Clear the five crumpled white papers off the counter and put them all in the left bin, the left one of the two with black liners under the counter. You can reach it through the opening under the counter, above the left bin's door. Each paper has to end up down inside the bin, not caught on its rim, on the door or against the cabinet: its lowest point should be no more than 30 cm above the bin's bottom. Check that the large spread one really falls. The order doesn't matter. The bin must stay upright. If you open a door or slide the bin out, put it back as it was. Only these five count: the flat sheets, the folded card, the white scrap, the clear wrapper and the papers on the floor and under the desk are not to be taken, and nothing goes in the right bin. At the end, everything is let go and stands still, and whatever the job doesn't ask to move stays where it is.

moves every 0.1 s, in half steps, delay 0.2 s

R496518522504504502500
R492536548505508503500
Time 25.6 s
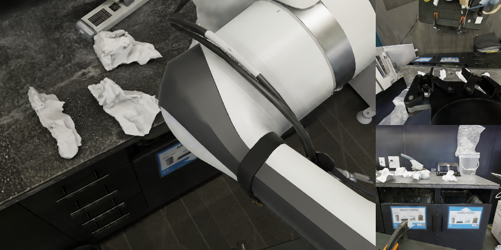C563 R518624327520596518412525460089e572556215

R491538551507508505500
R492548563508510503500
R489552572511512503500
R485556580514514504500
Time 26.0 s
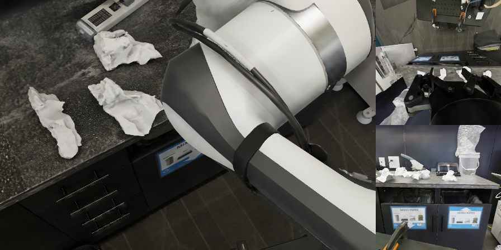C563 R517628331518597519410524463089e571555218

R488542562510512502500
R489544563510512502500
R487546570511514503500
R485550580515514505500
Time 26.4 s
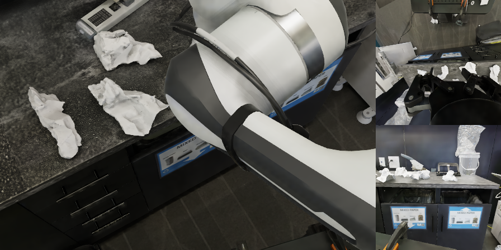C563 R516636341517596522408524468089e568554225

R486540563511512503500
R486544566510512505500
R485544570511512506500
R483548580514514506500
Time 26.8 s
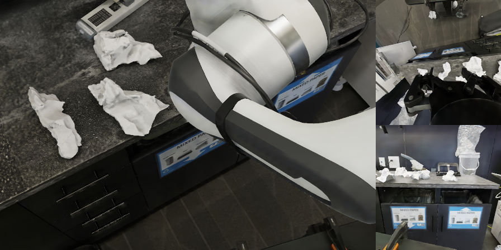C563 R515643350516595525406523475089e565553233

R483538566510510505500
R483540568510510505500
R481542575511512506500
R479548585514514506500
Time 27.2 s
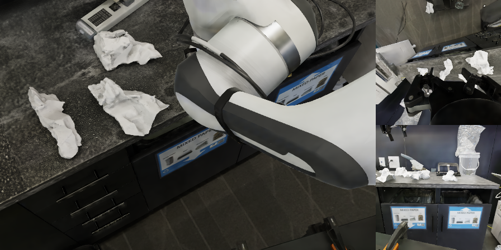C563 R514651358515594529404522481089e563553241

R482538570511510506500
R480544571509510508500
R480544577511512509500
R479550585514514509500
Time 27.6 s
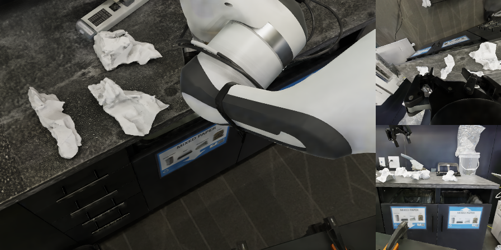C563 R513658367515593533403520487089e562554251

R482540570509510508500
R480544571511510509500
R481546578511512509500
R482552585514512509500
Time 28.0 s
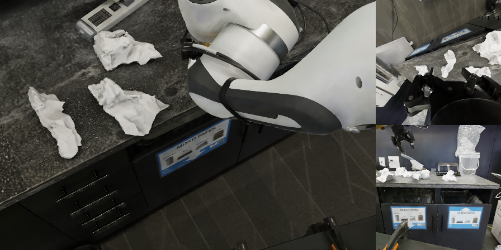C563 R511665376514592537402517492089e561556261

R486542571511510509500
R486546574511510509500
R484548578512512511500
R482554588515512511500
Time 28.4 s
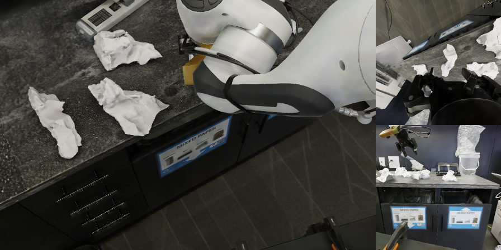C563 R510672384512591541401514498089e560560271

R483544571511510509500
R482548573512510508500
R478550578514510509500
R478550581516510509500
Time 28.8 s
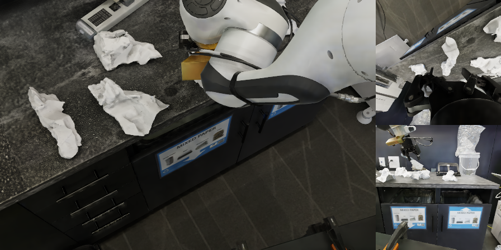C563 R509679394511589545401510504089e560565281

R479544570512508508500
R482540564512508508500
R481532560511508506500
R484526554511506506500
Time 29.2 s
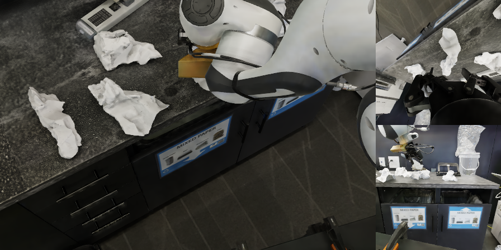C563 R508687402510587549401506509089e558570288

R484522549510506505500
R488518543510504505500
R488514538508504503500
R488512535508504503500
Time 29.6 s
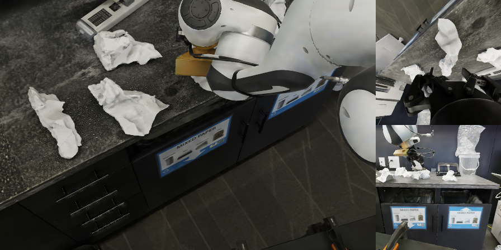C563 R507691407509586551401503512089e556575293

R488510532508504503500
R488510532508502503500
R490510531508502503500
R491508526507502502500
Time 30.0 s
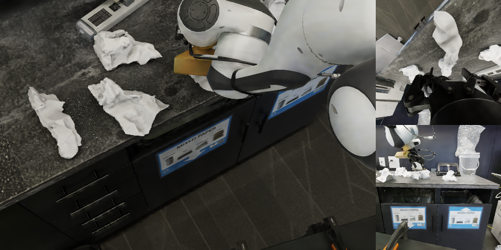C563 R506693411509585553401502514089e555577296

R492504521
R492500518
R492498515
R494496514
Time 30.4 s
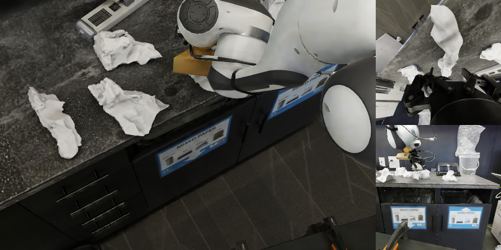C563 R506695412509584553401501515089e555579297

R495498510
R495500507
R498502504
hold
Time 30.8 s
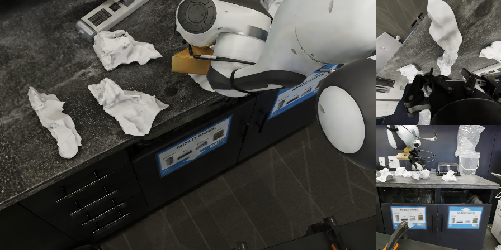C563 R505694414509583555401500515089e554580297

hold
hold
hold
hold
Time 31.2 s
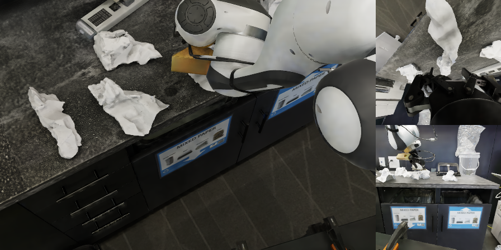C563 R505695414509583555401500515089e553580298

R502526509
R503554521
R503574530
R501586537
R498588540
R495568537
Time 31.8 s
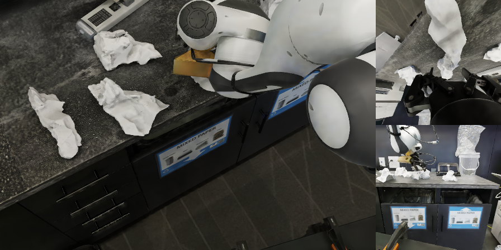C563 R506701416509583555401501515089e552584301

R494550532
R493524522
R495508515
R495498510
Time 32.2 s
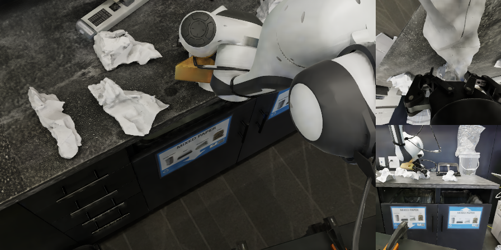C563 R507712420509583555401501515089e551592306

R498496507
R500498503500500500460
R501500501500500500460
R503502500500500500460
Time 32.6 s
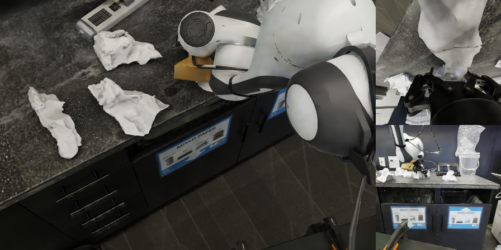C563 R506712421508583555401500515087e550593307

R501502499500500500460
R501502499500500500460
R501502499500500500460
R501502499500500500460
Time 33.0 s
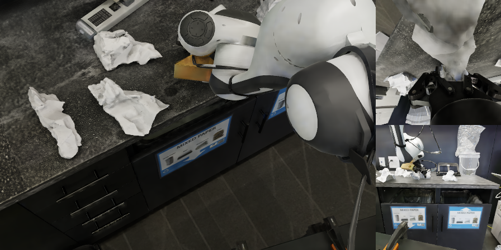C563 R506712422508583555401500515064e550593307

R501502499500500500460
hold
hold
hold
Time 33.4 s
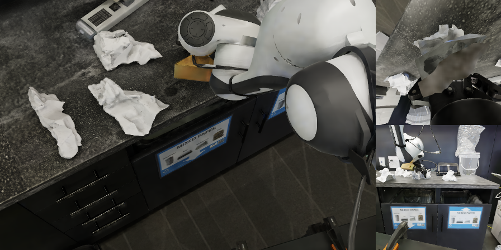C563 R506712422508583556401500515063e550593307

hold
R500478497
R500454494
R498412486
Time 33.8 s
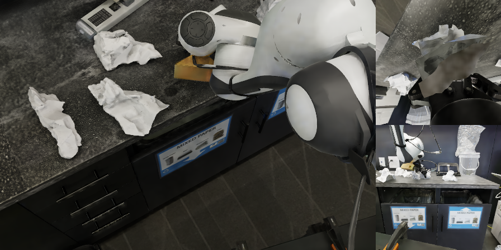C563 R506712422508583556401500515063e550593307

R499374474
R499346450
R504334427493500495490
R511378428492500494490
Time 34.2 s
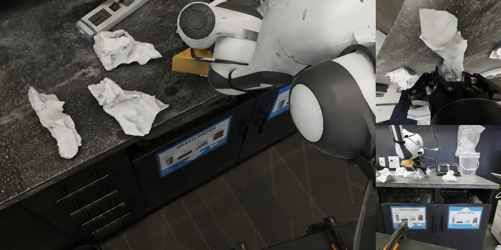C563 R504703423507581558401497515063e551589304

R518424436491498492490
R520470447491498492490
R521494460491498492490
R516498470492498494490
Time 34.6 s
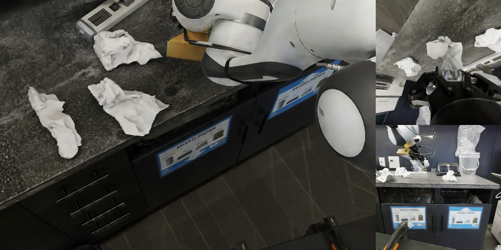C563 R503685418507581558401497516063e553578296

R513494475493498495490
R510488481495498497490
R506486486
R503488492
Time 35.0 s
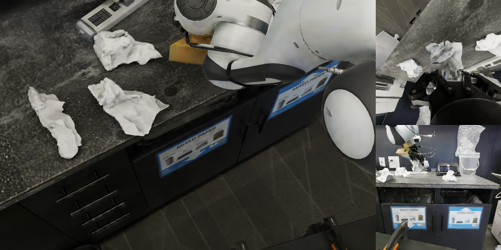C563 R504686415508583556401499515063e554577295

R502494496
hold
R500504503
R498504504
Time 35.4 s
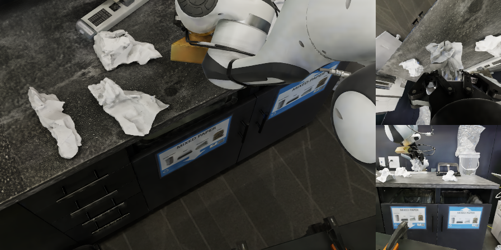C563 R505684414508583555401500515063e555575293

R498504504
R497504505
R497504505
R497504505
R497504505
R497504505
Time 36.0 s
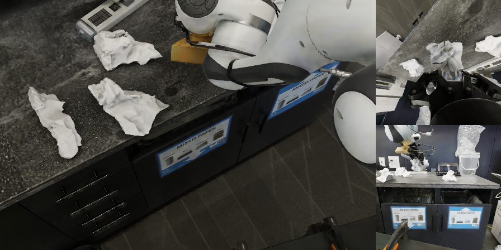C563 R505684413508583555401500515063e555575293

R497504505
R497502505
R497500505
R497500505
